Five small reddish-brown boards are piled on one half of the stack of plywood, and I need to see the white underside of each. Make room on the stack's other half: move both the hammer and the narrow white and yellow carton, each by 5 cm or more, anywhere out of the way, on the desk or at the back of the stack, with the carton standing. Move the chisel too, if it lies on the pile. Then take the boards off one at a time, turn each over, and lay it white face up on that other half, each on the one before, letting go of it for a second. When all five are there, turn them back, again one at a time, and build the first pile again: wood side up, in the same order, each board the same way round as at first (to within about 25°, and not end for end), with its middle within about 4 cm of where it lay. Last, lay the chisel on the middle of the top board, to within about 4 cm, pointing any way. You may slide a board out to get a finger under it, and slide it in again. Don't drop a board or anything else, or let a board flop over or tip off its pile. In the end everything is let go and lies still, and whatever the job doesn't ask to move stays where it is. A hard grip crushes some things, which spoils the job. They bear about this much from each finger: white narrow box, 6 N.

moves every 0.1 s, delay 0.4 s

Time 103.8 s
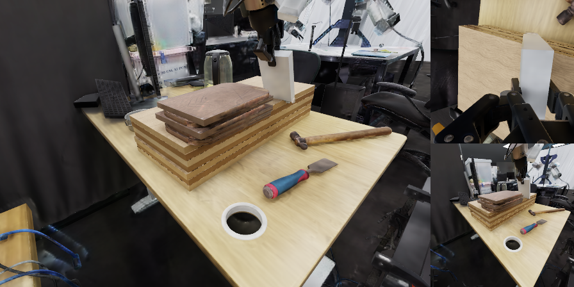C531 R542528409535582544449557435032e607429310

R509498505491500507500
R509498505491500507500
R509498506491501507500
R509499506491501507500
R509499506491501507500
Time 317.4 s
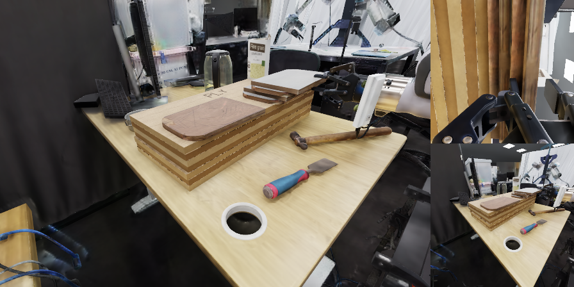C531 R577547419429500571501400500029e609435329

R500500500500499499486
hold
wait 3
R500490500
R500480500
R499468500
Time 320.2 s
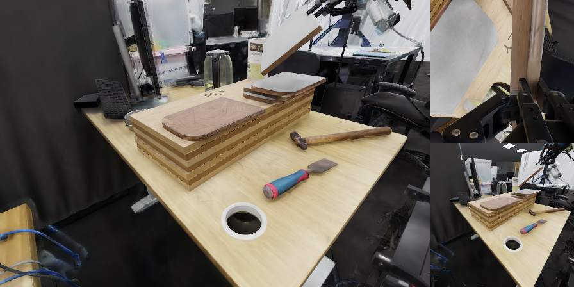C531 R564501415428563529433426495015e645427289

R456500493494484478490
R458502492496484478490
R458503490497484478490
R459505487498484478490
R459507484499484478490
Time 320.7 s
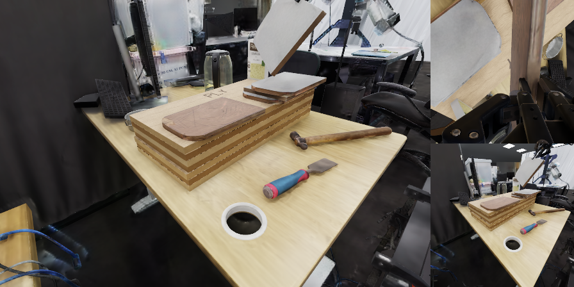C531 R554493414445582516418449476015e637426294

R459509482500484479490
R460511480501485479490
R462513479503485479490
R464515477504485479490
R467516475505484480490
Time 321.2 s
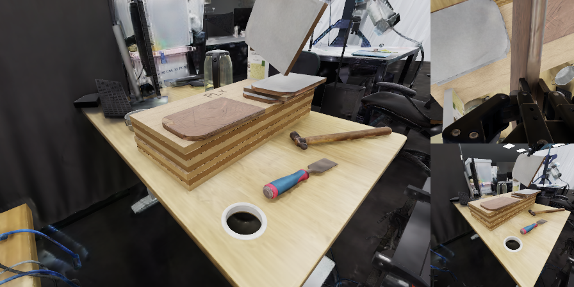C531 R548489413463592513415472456015e630425299

R469518474505484481490
R471519473507484482490
R473522472508484482490
R476525470509483482490
R477528468510483484490
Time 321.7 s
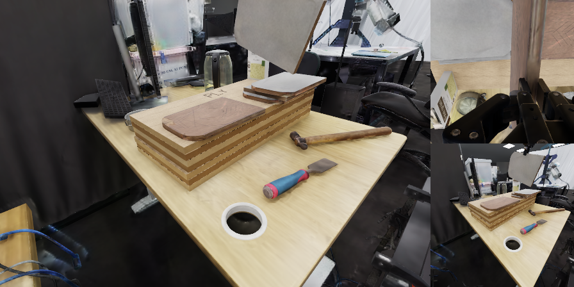C531 R539488408484596522424502435015e625425300

R480530466511483485490
R484530463512483486490
R488531461514483487490
R490531461514484489490
R492533460515484490490
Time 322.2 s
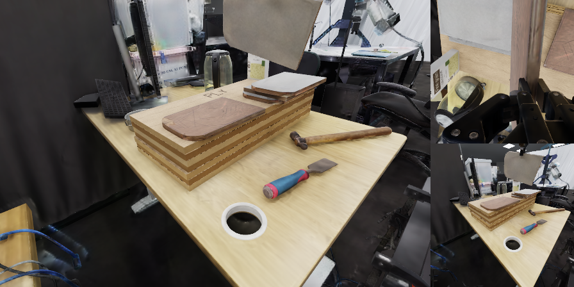C531 R532489403497593537443529423015e624425298

R493534461516485491490
R494536462516485493490
R495537463517485494490
R496538464517486495490
R498537466517486496490
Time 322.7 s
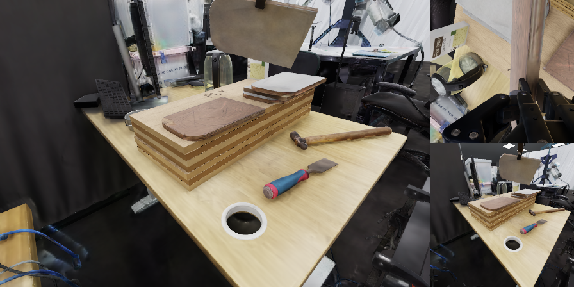C531 R527495395497582557469554422015e627425293

R498537469517486497490
R499536472518486498490
R499536474519487500490
R499536476519487501490
R497536477518487503490
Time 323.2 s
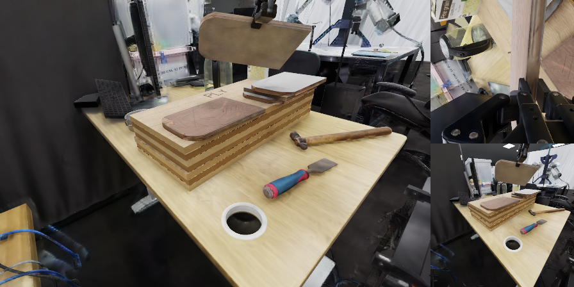C531 R522505384486565574491574433015e631425287

R495535479518486504490
R491536481518486505490
R488537483519486506490
R484539484519486508490
R480540483518485509490
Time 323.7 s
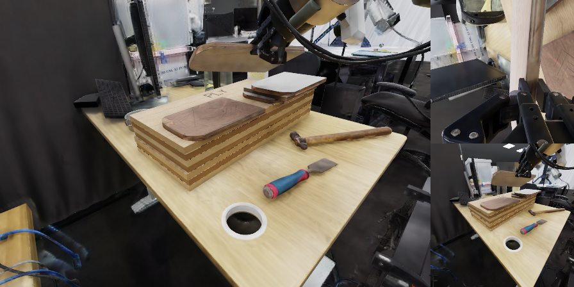C531 R521517375467545583505589455015e630426284

R476542482517484510490
R475543480516483511490
R476543482514485511490
R478544484511487510490
R482533487505492508490
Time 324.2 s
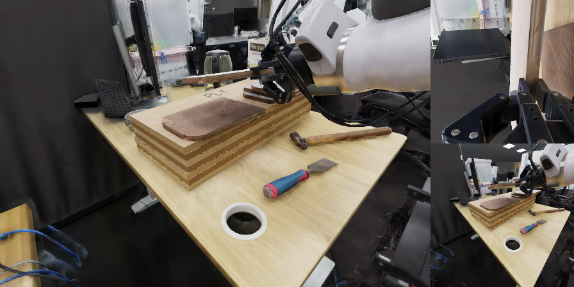C531 R520529370448521583509598481015e622426289

R485530491502495507490
R488523495500498506490
R488514498500499507490
R489514500499500507490
R490513501499500506490
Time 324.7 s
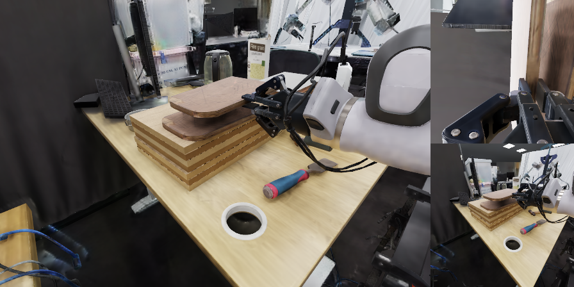C531 R515543366433504574506600500015e603429304

R491514501499500506490
R492513500499500506490
R492513500499500506490
R492512500499500506490
R491512501499500506490
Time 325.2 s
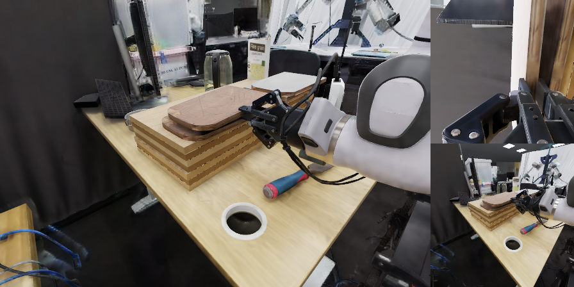C531 R513549366432503573505600501015e596433311

R492510500499500506490
R493507499498500506490
R494505498498500505490e485509503
R494505497498500505490e487507502
R495505496499500505490
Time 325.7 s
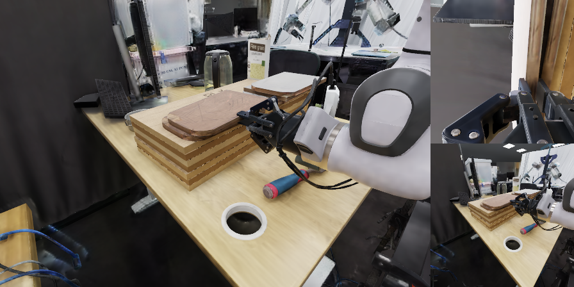C531 R512552367432503573505600501015e592435315

R495505496499500504490
R496504496499501504490
R497503498499501503490
R499502500
hold
